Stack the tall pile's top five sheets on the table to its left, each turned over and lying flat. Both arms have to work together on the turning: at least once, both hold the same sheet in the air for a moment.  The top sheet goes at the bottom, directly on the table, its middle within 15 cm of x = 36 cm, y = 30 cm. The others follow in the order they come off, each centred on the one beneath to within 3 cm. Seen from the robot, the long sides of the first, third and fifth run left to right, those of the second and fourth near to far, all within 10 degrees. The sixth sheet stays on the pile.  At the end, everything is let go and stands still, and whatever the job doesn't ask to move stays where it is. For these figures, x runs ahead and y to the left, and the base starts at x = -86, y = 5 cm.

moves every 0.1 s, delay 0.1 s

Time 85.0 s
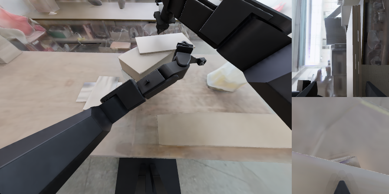C560 R516559396478587545590501544000e574523312 L546560361527500596501600499049e461578292

hold
L497503501
L497503501
L498502500
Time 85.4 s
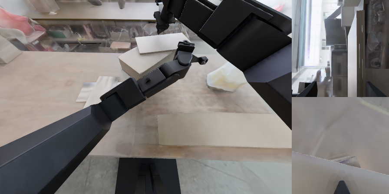C560 R516559396478587545590501544000e574523312 L547559361527500596501600500049e461576293

L499502500
hold
hold
hold
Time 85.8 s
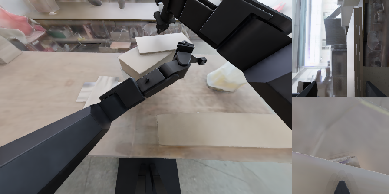C560 R516559396478587545590501544000e574523312 L546559362527500596500600500049e460576293

hold
L500500500500501500491
L500500500500501500491
L500500500500500500495
hold
L502499499
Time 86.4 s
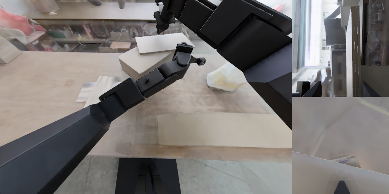C560 R516559396478587545590501544000e574523312 L546560362528500596500600500040e459577294

L501499499
L501499499
hold
L501498499
hold
hold
L500499500500500499495
L500499500500500499495
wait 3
